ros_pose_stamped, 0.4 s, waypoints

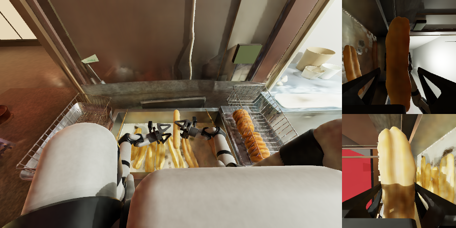R 520 34 242, 44 90 -1, -1 0 -100, 67. L 484 79 246, 42 -91 0, -1 0 100, 89. Base. Camera 63 63 841, 68 0 -73, -1 -100 -2
right_pose: {position: {x: 0.5203, y: 0.0336, z: 0.2424}, orientation: {x: -0.690, y: 0.164, z: -0.156, w: 0.687}}
right_gripper: {position: 0.0668}
left_pose: {position: {x: 0.4843, y: 0.0786, z: 0.2461}, orientation: {x: 0.690, y: 0.150, z: 0.157, w: 0.691}}
left_gripper: {position: 0.0890}
base: {forward: 0.0000, left: 0.0000, turn_left: 0.000}

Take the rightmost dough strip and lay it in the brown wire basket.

right_pose: {position: {x: 0.5203, y: 0.0338, z: 0.2422}, orientation: {x: -0.690, y: 0.164, z: -0.156, w: 0.688}}
right_gripper: {position: 0.0642}
left_pose: {position: {x: 0.4776, y: 0.0480, z: 0.2443}, orientation: {x: 0.689, y: 0.154, z: 0.156, w: 0.690}}
